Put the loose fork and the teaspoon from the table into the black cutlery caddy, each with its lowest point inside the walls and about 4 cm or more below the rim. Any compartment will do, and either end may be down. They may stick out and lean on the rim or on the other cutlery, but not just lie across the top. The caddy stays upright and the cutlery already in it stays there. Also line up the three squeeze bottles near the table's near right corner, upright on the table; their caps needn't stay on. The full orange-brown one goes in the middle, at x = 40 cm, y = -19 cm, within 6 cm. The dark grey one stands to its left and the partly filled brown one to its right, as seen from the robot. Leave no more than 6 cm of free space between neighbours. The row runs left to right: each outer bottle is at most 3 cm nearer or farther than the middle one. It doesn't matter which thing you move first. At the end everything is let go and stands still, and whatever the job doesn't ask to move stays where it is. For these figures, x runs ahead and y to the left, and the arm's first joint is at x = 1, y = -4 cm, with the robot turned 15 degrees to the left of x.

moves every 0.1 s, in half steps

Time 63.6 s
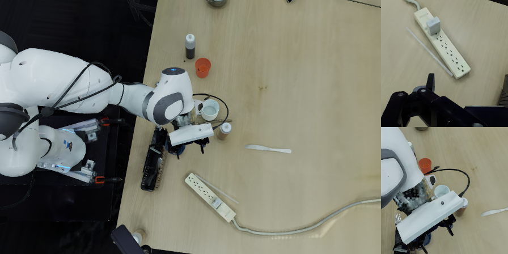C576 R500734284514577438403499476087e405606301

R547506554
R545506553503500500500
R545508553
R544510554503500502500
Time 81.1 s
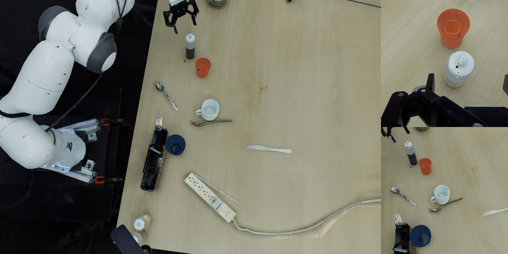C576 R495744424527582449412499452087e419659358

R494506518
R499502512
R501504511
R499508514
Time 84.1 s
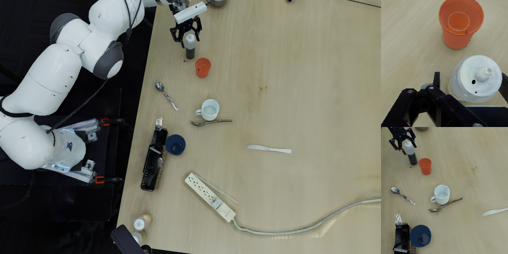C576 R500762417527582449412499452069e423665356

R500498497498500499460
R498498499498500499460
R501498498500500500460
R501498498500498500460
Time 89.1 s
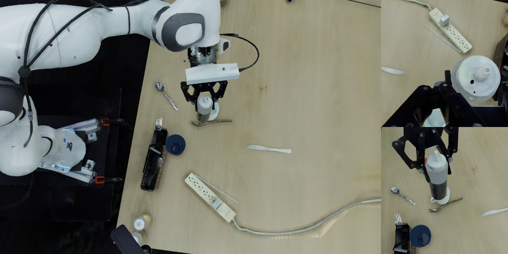C576 R510690314506581442401499488048e400604306

R481502433501504498490
R481502430500506500490
R481500430
R483500431501504498490
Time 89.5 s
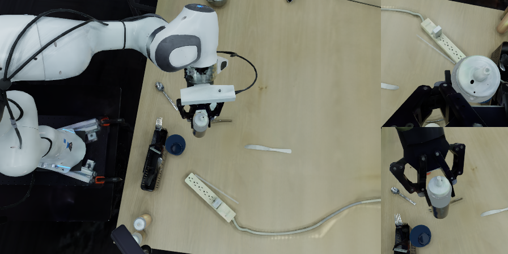C576 R506690299503582442400498492048e395602302

R480502431501506498490
R481502430500506500490
R481506433498506499490
R480508431500504497490
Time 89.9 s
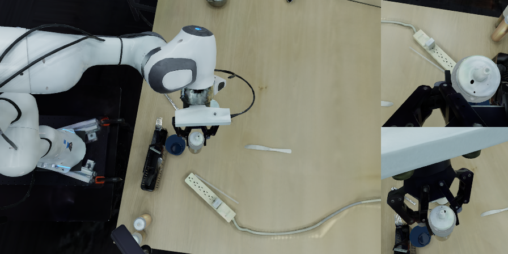C576 R503691285500581442400498497048e391601299

R474510432500506497490
R473512434501506498490
R473518436500506500490
R472522438500506500490
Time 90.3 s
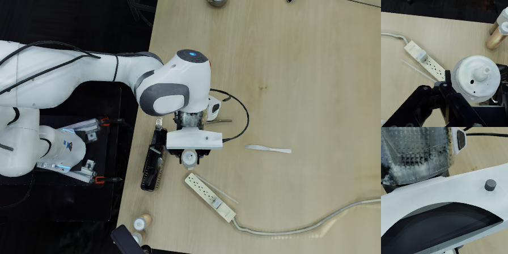C576 R497694272497582442400498502048e387600297

R468526440498506499490
R467530444500506497490
R465534448500506497490
R466538449501506498490
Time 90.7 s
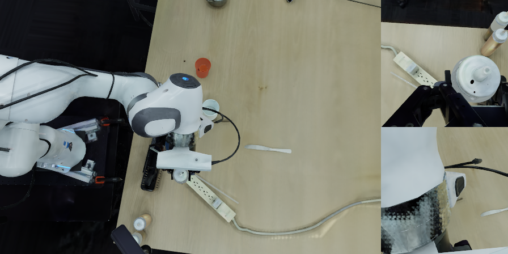C576 R490700260494582442400498507048e384599295

R465540453501506498490
R465544458500506497490
R461546462498506499490
R460550467498506499490
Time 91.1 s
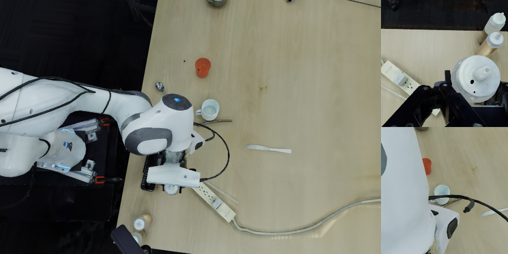C576 R483710252492581443401498512048e384599293

R462552471500506497490
R464554472500506497490
R461558475501506498490
R463558479500506500490
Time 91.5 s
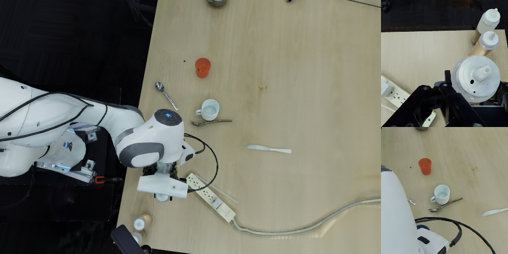C576 R475721247489582443401498517048e385599292

R463558482498506499490
R463558482498506499490
R463560482501504498490
R462560481501506498490
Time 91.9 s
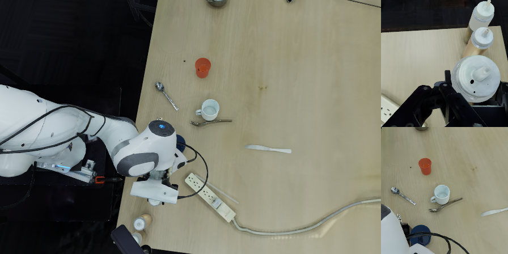C576 R467733243487581444402498521048e389600291

R462560484500506497490
R462558484500506497490
R464560485
R465560483500504500490
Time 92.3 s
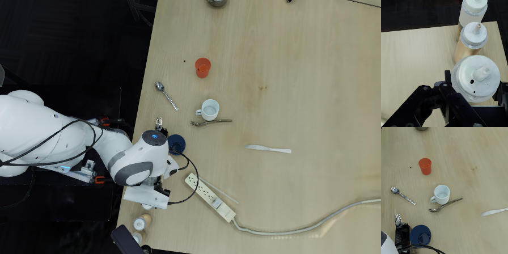C576 R459745239485581444403499524048e395602289

R482538491
R486534495501504498490
R488532493
R479544491
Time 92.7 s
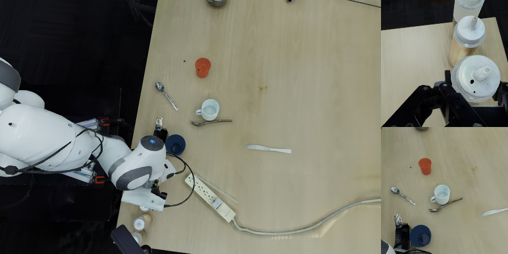C576 R456752238484582445404499526048e400604287

R488528496
R496518499
R497518500498502499490
R493524500
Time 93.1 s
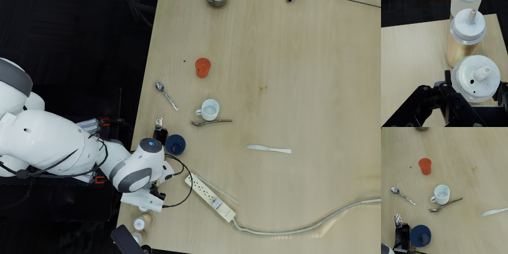C576 R455756237484581444404499527048e404606286

R496522499
R498514499
R496514499
R496516499
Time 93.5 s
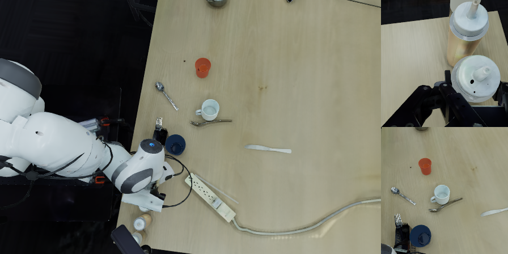C576 R454760237483581444404499527048e408608285

R496516499
R497510500
R497504500
hold
